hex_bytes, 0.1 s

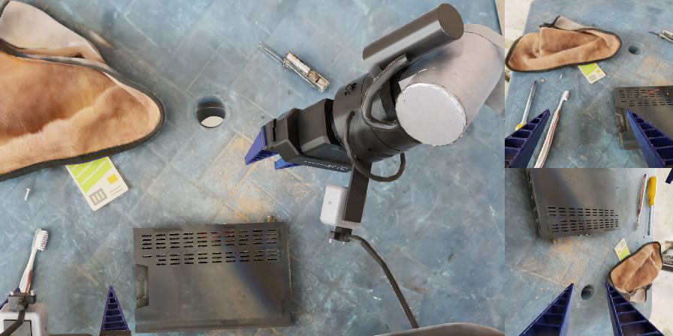R 16 940 194, -59 79 -18, -80 -60 1, 43. L -212 921 39, -1 60 80, 100 0 2, 103. Camera 1051, 0 98 20, 100 0 0

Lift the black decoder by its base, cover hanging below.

8287CC85091C89C839B24800800800800800800000
